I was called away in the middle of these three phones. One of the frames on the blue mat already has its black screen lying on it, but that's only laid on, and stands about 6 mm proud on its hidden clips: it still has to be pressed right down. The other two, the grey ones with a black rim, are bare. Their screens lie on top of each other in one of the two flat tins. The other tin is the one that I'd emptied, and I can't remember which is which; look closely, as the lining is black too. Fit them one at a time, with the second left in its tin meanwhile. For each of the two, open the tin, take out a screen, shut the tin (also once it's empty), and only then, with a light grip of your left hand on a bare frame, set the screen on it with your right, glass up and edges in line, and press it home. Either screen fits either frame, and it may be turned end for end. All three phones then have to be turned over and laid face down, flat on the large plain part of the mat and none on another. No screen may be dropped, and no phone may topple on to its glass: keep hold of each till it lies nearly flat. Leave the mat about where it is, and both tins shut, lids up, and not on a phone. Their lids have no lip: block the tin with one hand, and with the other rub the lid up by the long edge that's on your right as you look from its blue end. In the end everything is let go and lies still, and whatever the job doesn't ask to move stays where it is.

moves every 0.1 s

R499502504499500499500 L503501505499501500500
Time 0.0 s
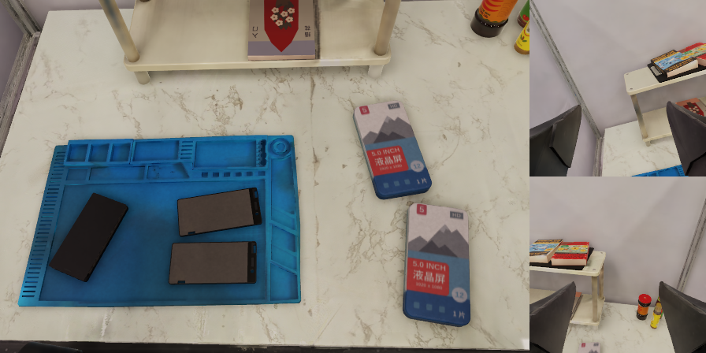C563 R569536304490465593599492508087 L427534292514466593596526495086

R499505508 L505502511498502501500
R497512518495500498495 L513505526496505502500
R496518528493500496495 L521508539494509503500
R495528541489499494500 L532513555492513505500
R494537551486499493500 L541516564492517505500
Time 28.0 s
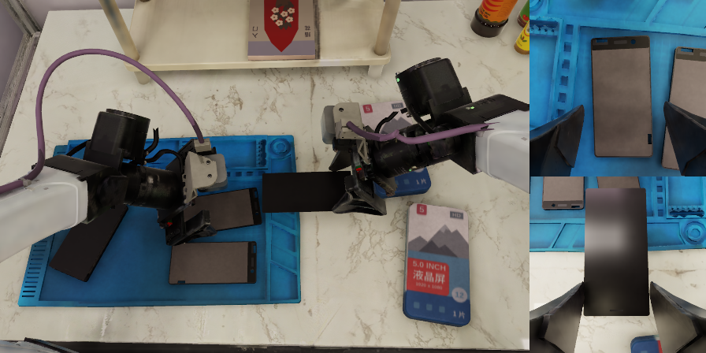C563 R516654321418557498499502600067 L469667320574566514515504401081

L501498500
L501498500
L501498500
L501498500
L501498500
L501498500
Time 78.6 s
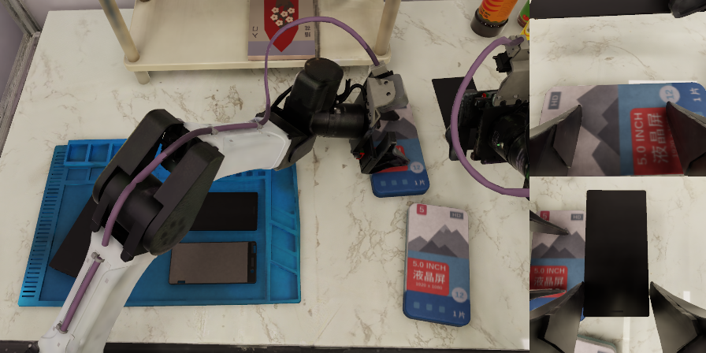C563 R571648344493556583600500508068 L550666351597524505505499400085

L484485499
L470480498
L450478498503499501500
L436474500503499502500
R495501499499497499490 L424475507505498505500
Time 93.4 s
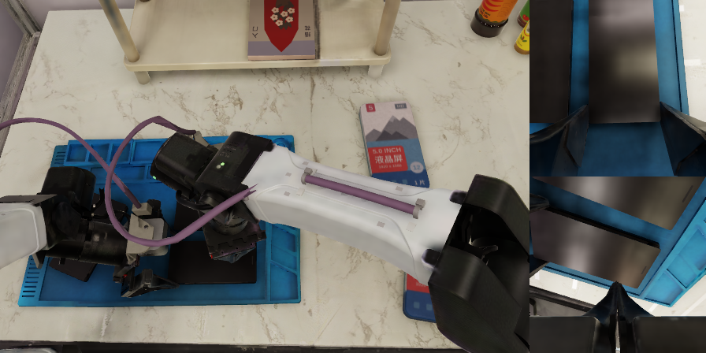C563 R478663299482598512594514531000 L456672299584555500501499400069

R502501500
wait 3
R499501500
R496502500
R490504500500499501500
R484506500500498501500
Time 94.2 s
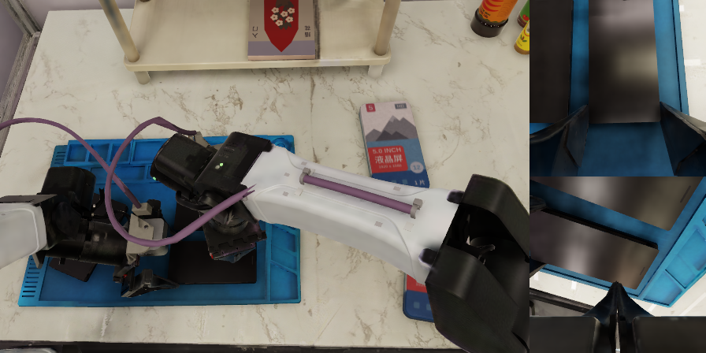C563 R478664299483598512594513531000 L456672299584555500501499400069

R477508499501497502500
R473508499501496502500
R477510499500497501500
R481511500
R490513500499499499500
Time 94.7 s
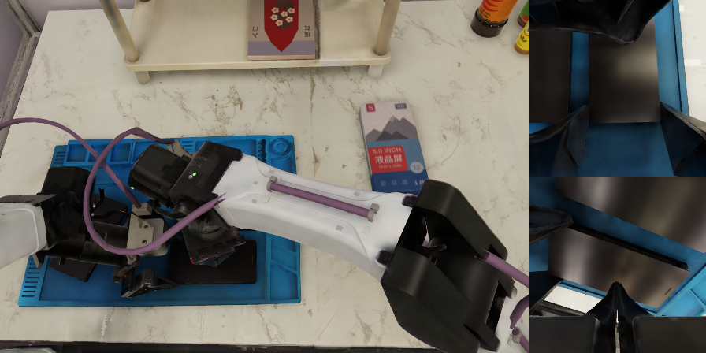C563 R470669299482598512593513534000 L456672299584555500501499400069

R495513500
R497510500
R499507499
R500508499
R500509499
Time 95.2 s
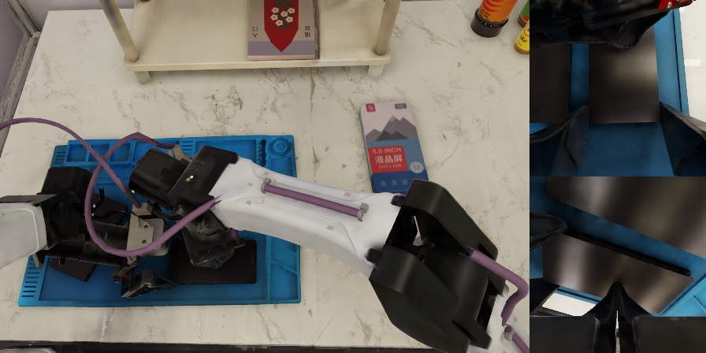C563 R470671299483598511593512534000 L456672299584555500501499400069

R501508498
R500507499
R500505499
R500503499
R501504498
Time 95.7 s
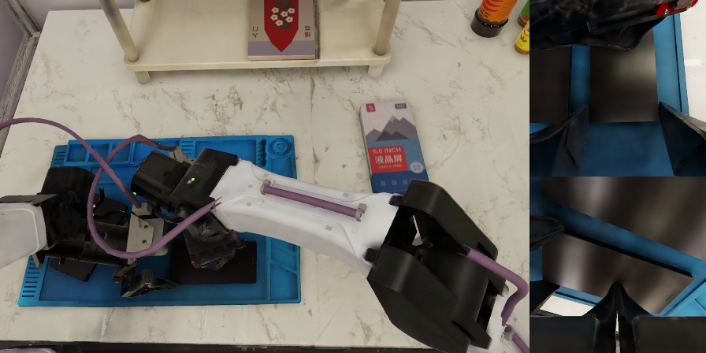C563 R470673299483598511593512534000 L456672299584555500501499400069

R503504498
R504504497
R505504497
R505504497
R505505497
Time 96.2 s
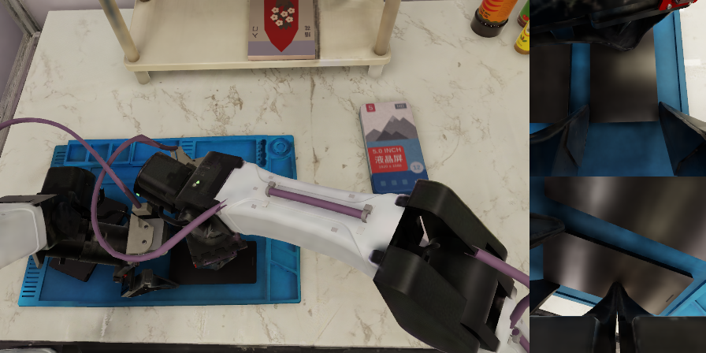C563 R470672299481597512593514534000 L456672299584555500501499400069

R505505497
R505505497
R505504497498499497500
R505504497498499497500
R504498498499499499500
R503491498500500500500
R501485499501500502500
R500479499501500503500
R501479500501499503500
R500480500501499503500
R500480499501499503500
R500480499501500503500
R501480499501500503500
R500480500501500503500
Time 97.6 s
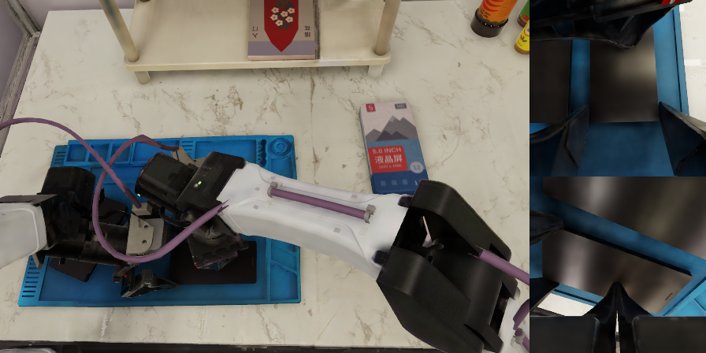C563 R471672299481597513593514534000 L456672299584555500501499400069

R499481500501499503500
R497485501501500503500
R497492501
R497498501
R497500501
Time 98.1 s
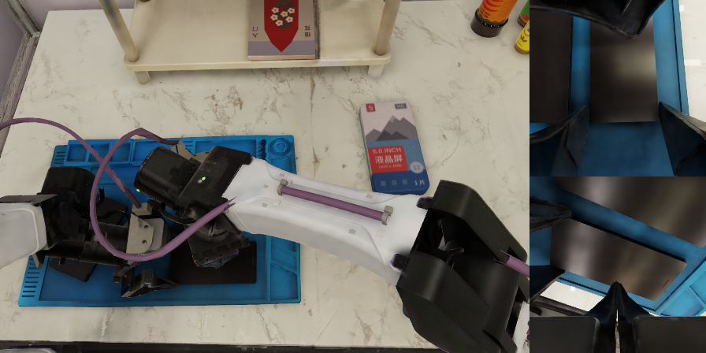C563 R471667298479597513593515534000 L456672299584555500501499400069

R497500502
R497499502
R497500502
R497500501
R498500501
hold
R499502501
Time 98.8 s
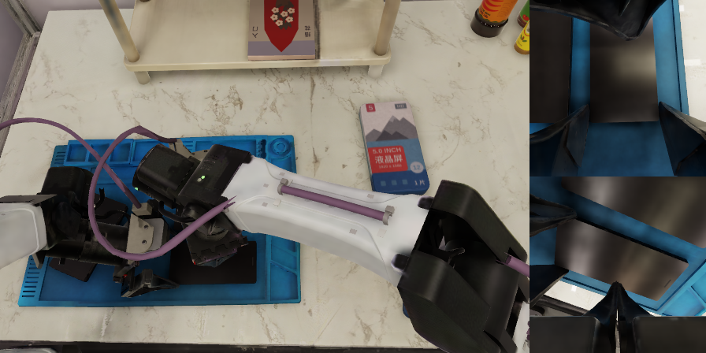C563 R470667299478597514593516534000 L456672299584555500501499400069

R500503500
R500503500
R500503500
R503500500 L500500500500500500511
R505498500 L500500500500500500511
R512490501500501499500 L500500499500500500509
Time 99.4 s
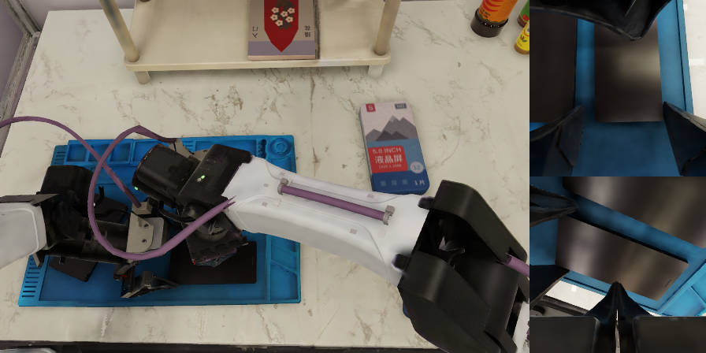C563 R470667299478597514592516534000 L456672300584555502501501400079

R519483500500502499500 L500501496
R529476513498504505514 L500501495
R538471525496506512509 L500501495
R543474546495506522523 L500499496499500500500
R539479560495505530513 L500497497501500500500
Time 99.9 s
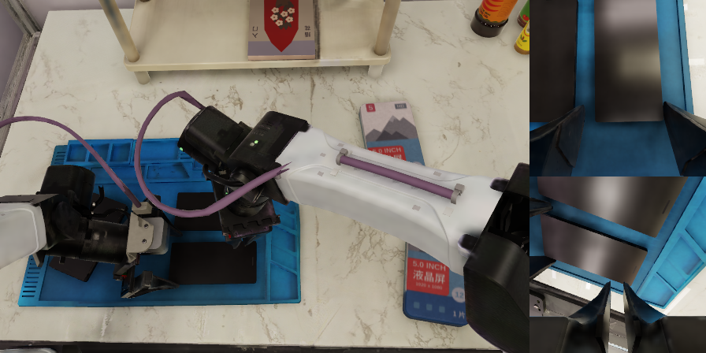C563 R483659307470595511593527525018 L456672300583555502501501400079

R538482564500501537528 L500491500504500500500
R538481563504498542518 L501486503508500499500
R545475554512494544529 L502477507513500498500
R548465550519493545517 L506470511517501495500
R553458540527491543527 L503466516515496496494
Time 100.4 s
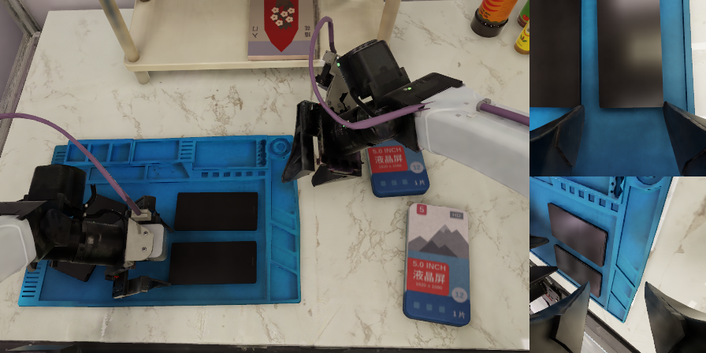C563 R507656330435574518576563517059 L453669301578562508501512401079

R556455531533490540517 L498467519510491498494
R551459518534489533525 L491477519499484501486
R545463508534489527514 L485485519491478503490
R530470501529489519509 L479488521485470504481
R519476496524490514500 L474487525484465506487
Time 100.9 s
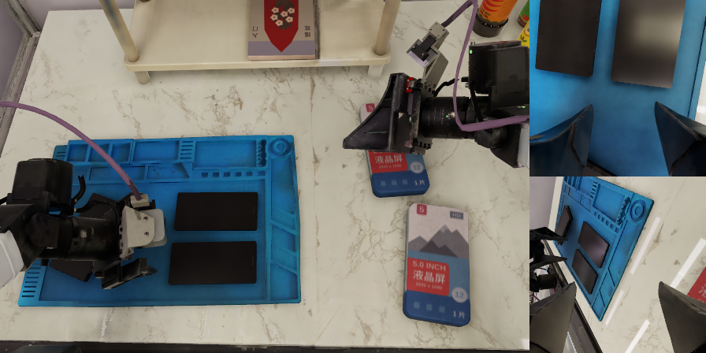C563 R527646338415541534552576538086 L446667303565574518520506402057

R507482495517491509500 L470486525484459506479
R502488494512493506500 L469485525484456506487
R500492494508494504500 L468484523486454505480
R500495494506496503500 L468483523488452505488
R501496494505497502500 L468481523492451504480
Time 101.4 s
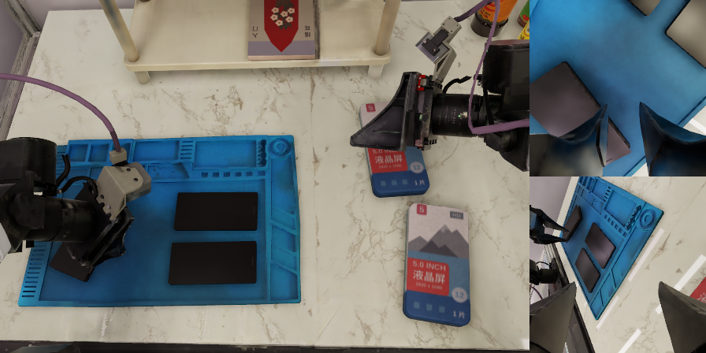C563 R528643338412534533546575547086 L431666306536589527567496426028

R501497494505497502500 L469480523494450504487
R502498495504498502500 L471478524498452502482
R501498498503499501500 L474478524501454502490
L478481523504459501485
L482484523505464500492
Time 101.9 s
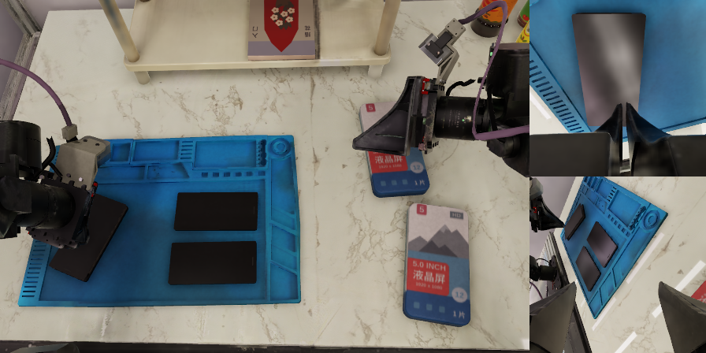C563 R528643337411531533544573552086 L419663308506595531596503471001

L489493522507473498500
L495500523508481496500
L501503524509489495500
L504506523510494494500
L506506520509497493500
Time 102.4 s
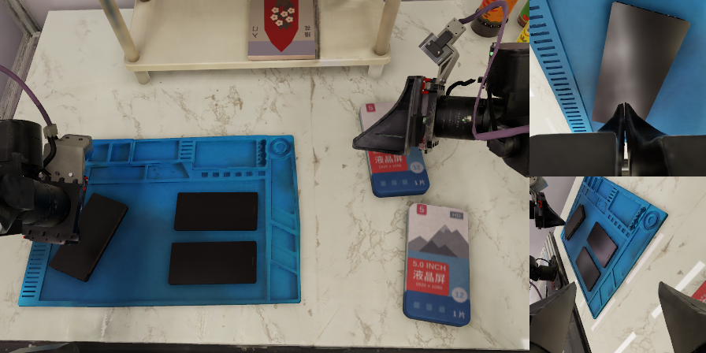C563 R528642337411531533544573552086 L415665308496595530599507489000

L507503520509498493500
L507498522510499493500
L507497521510499492500
L508496520509500492500
L508496519509500492500
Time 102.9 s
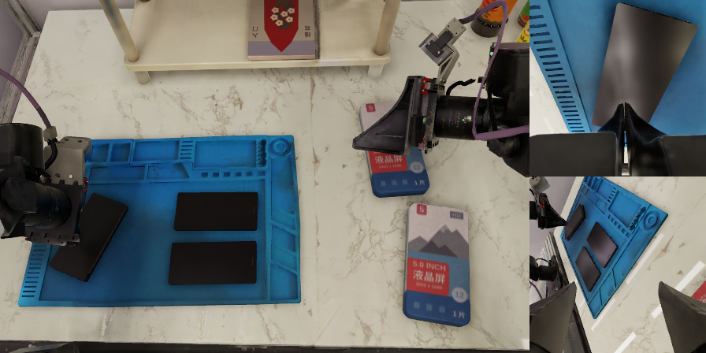C563 R528642337411531533544573552086 L414667308495595531599508491000

L509496519508501493500
L509496518508501493500
L509497514506501493500
L508497510505501494500
L506497506503501496500
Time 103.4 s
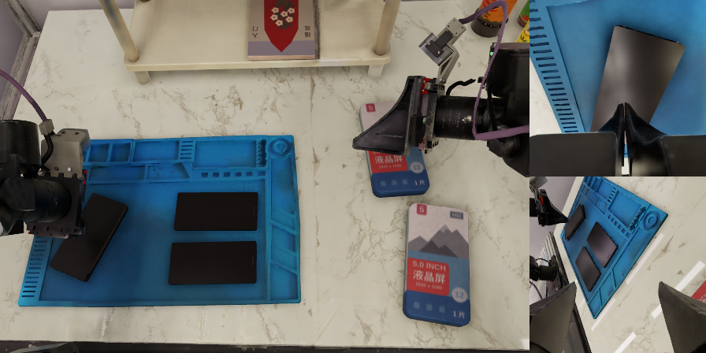C563 R528642337411531533544573552086 L416666313500593537600503492000

L504498503
L502499501
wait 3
L499500500
L500501500499500501500
L500504501497500500500
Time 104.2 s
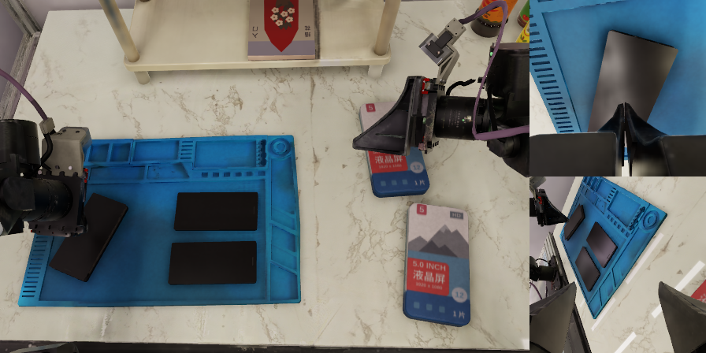C563 R529643337411531533544573551086 L417667313502593537600501491000

L501507501496500500500
L500510501495500500500
L501508503496500500500
L500507503497500501500
L500506502498500501500
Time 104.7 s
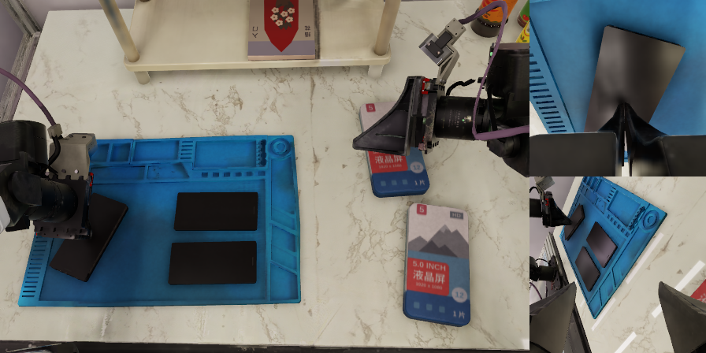C563 R529643337411531533545573551086 L417671312503595531600499492000

L500506500
L500508498
L500508498
L500509497
L500509497
L500509497
L500509497
L500509497
L500509497
L500508498
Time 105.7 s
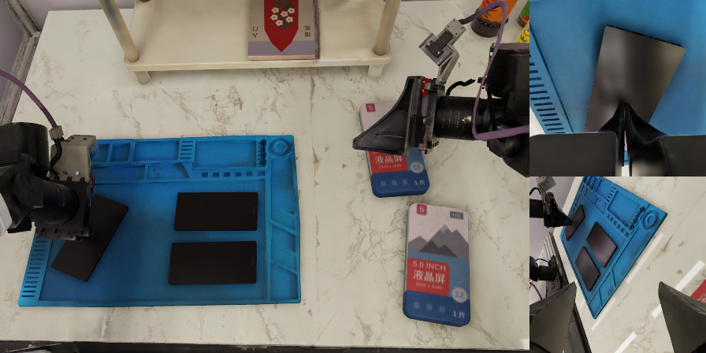C563 R529643337411531533545573551086 L417672312503595531600500492000

L500499501501500501500
L499491504503500501500
L499485507505500502500
L499479510507500502500
L499480510506500502500
L499482509505500502500
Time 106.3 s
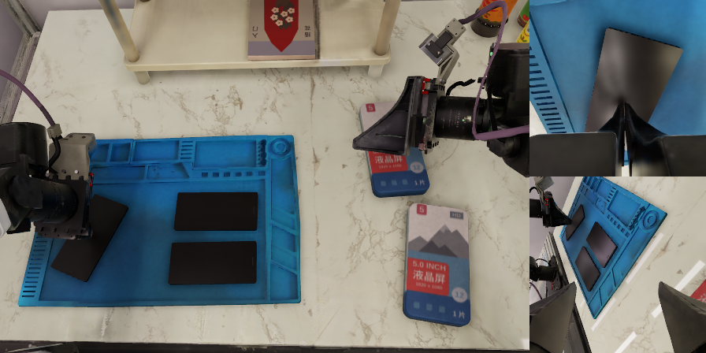C563 R529643337411531533545573551086 L417671312502594533600500492000

L498484508504500501500
L498485508504500501500
L498485508504500501500
L499485508504500501500
L499487506503500501500
L499492502
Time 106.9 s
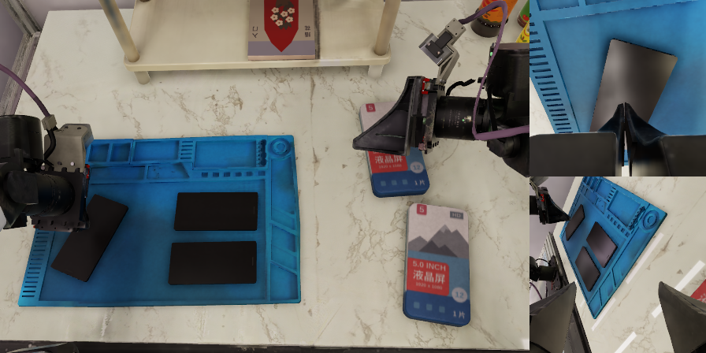C563 R529643337411531533545573551086 L417667315502593538600501492000

L500498497
L500501496
L500501497
hold
hold
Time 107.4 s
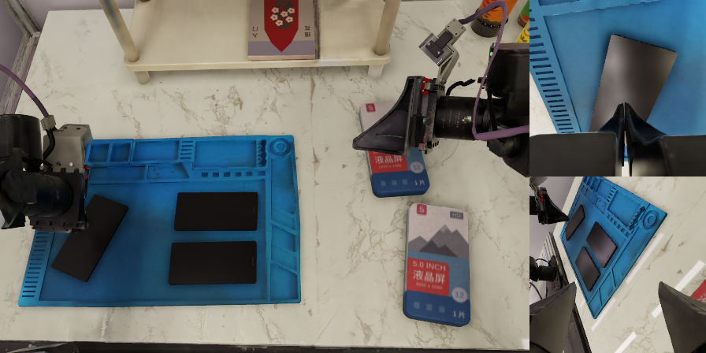C563 R529643337411531533545573551086 L417667314501593536600501492000

hold
hold
L500500500501501500514
L500500500502502500507
L500500499505504500511
L499500497507505499500
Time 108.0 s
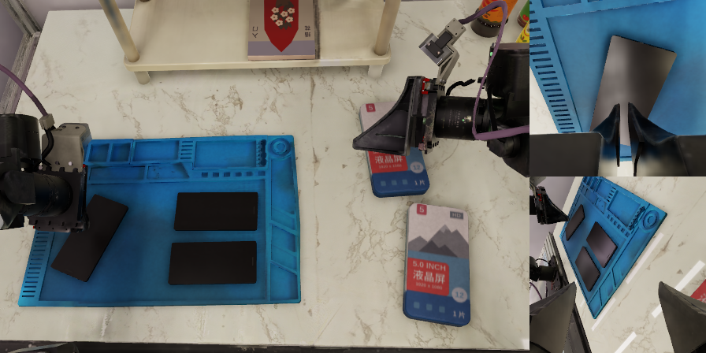C563 R529643337411531533545573551086 L417665315501592539600502492009

L499502494511508499520
L500505490512511498516
L499506489514513498528
L499505492515514498518
L500504494516515498528
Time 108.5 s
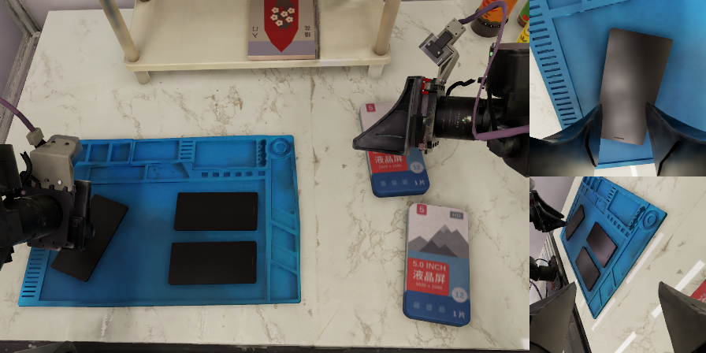C563 R529643337411531533545573551086 L415664311506585553599503483045

L501504495516516498517
L502505495516516498524
L503505495515516498514
L505508497513515498518
L506510498511514498509
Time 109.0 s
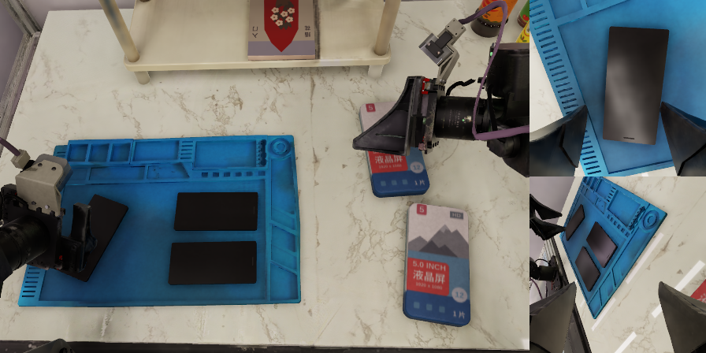C563 R529643337411531533545573551086 L414664309513575565596506474074

L507512500508511498506
L506513500505509498500
L505511501504506498500
L504510501503505498500
L504511500501504498500
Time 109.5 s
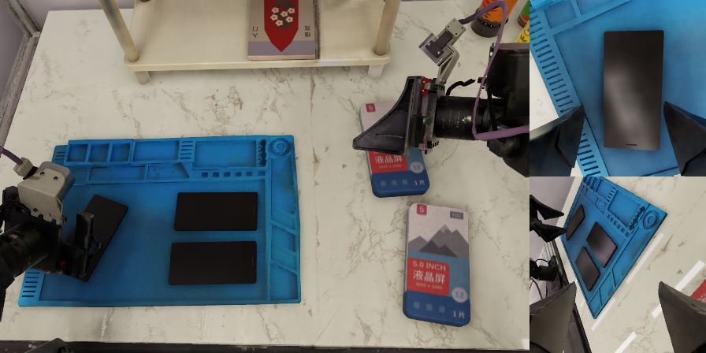C563 R529643337411531533545573551086 L414665309518571568594508467080

L504511499501503498500
L504511498500503498500
L505510497500503498500
L505509497500503498500
L504508497
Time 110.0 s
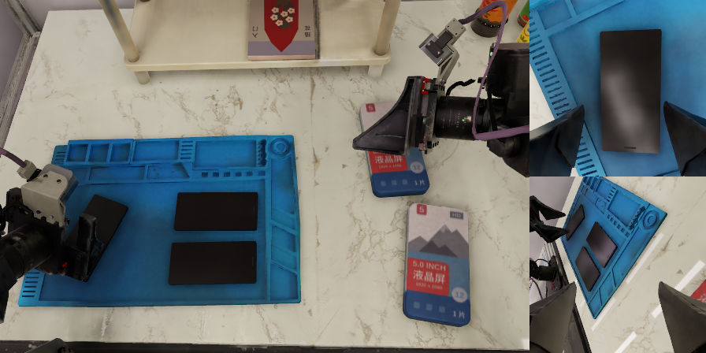C563 R529643337411531533545573551086 L415667309520570568594507466080

L502505499
L501502500
hold
hold
hold
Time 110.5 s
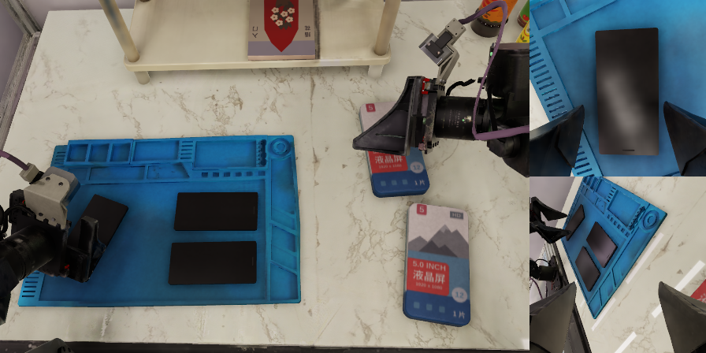C563 R529643337411531533545573551086 L415668309521570568593506464080

hold
L499502499
L499503498498500499500
L498506496496500499500
L499509495495501498500
L500510494494501497500
L502510494494501497500
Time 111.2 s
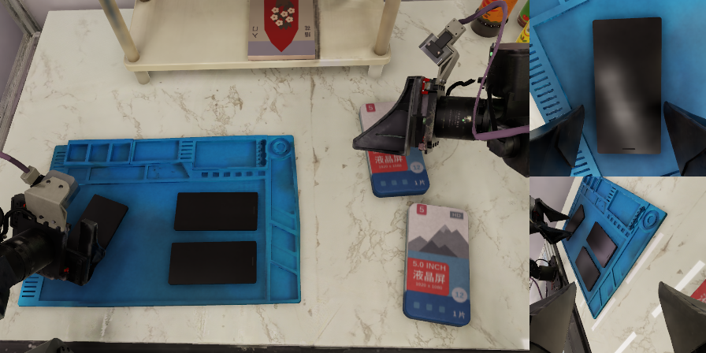C563 R529643337411531533545573551086 L415671308522573565593503464080

L503507496495501497500
L503505497496501498500
L502502498497501498500
L502501498
L502501498
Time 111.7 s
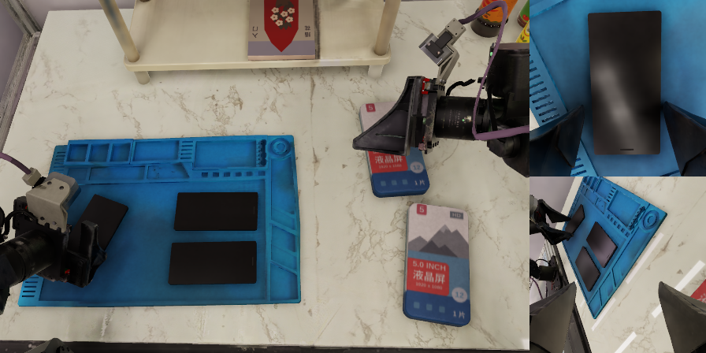C563 R529643337411531533545573551086 L415673307524574563593500464080

L502501498
L502501498
L502501498
L501501498
L501501498
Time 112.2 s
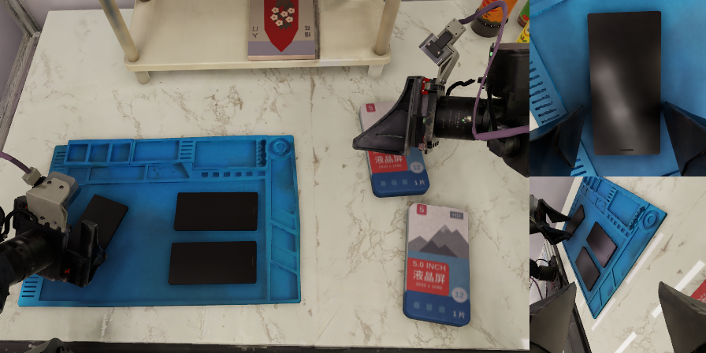C563 R529643337411531533545573551086 L415673307524574563593500464080

L501501498
L501501498
L501501498
L501501498
L501501498
L501501498499500500475
L501501498499500500475
L500501498499499501481
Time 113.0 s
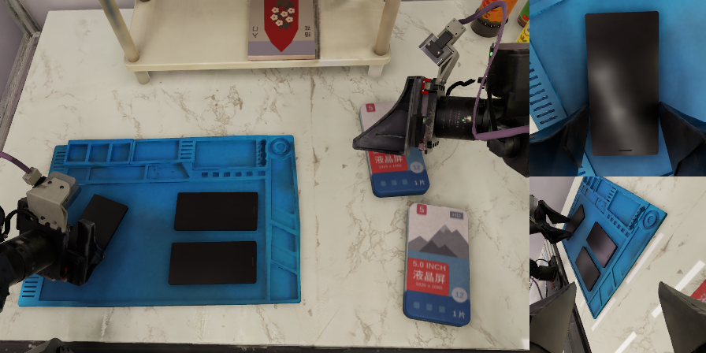C563 R529643337411531533545573551086 L415673307525574563593499463069

L499501498499499501487
L499501498499499501487
L499501498499499501487
L499501498
L499501498
L499499499
L498497500501499501490
L498491502504499503490
L497486505507499504490
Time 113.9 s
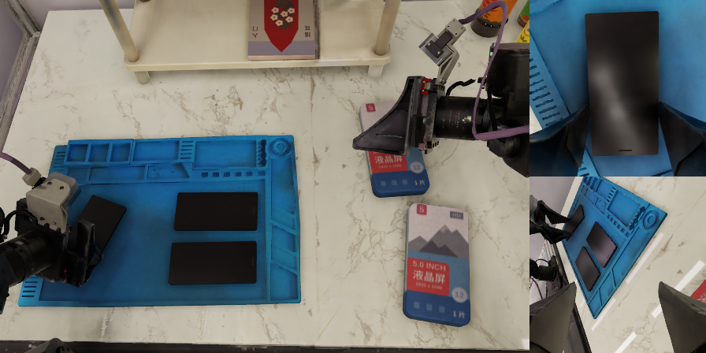C563 R529643337411531533545573551086 L414672307523574563593502464069

L497476509509500504490
L499469511510501504490
L504463518510505503490
L508454528512509504490
L513455543518517506490
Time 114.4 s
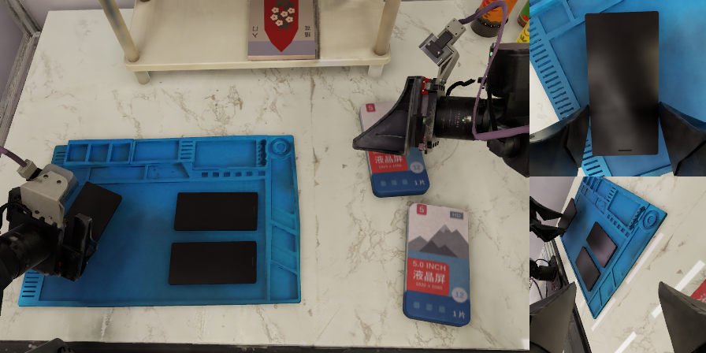C563 R529643337411531533545573551086 L416663310522570568591511460069

L518462551522524508490
L526469556526530510490
L532466563532535511490
L540458566539539512490
L545452567544540512490
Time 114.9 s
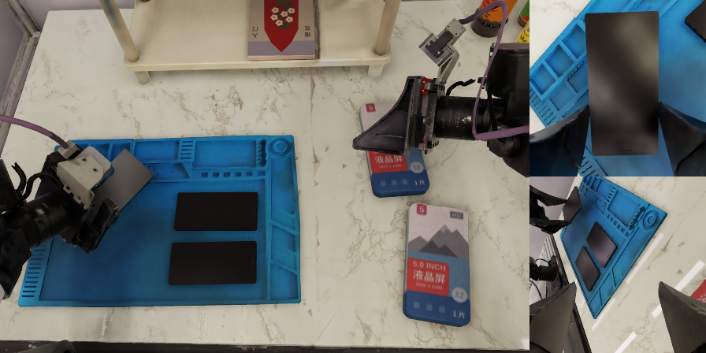C563 R529643337411531533545573551086 L426661324540560569571527435069

L552449562546541511490
L557449555547541511490
L562448546549541510490
L565446539550540508490
R497499499497499502500 L568446528551540507490
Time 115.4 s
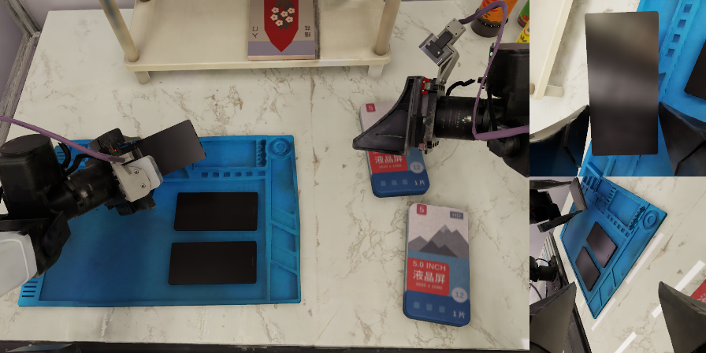C563 R529643337411531533545573551086 L447655338566539564533561428069

R493498498495498504500 L570447519551539505490
R484496495487496509500 L570447508552538504490
R475494493481493513500 L571449499553538502490
R461492490472490520500 L567451489553536500490
R453489490466488524500 L564454481552535499490
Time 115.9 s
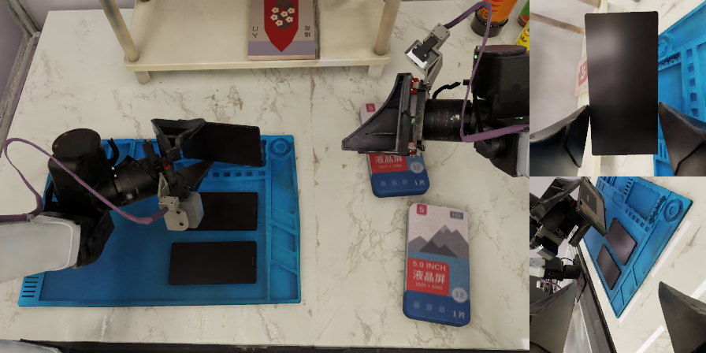C563 R524642334407528526536584540086 L469648339587520545505587451069

R452485491465488526500 L554457477547530497490
R455481492466488526500 L545461474543526496490
R462481493473490523500 L532466479534520496490
R467484492478492519500 L522471483528515496490
R476488491486495512500 L513476489520510497490
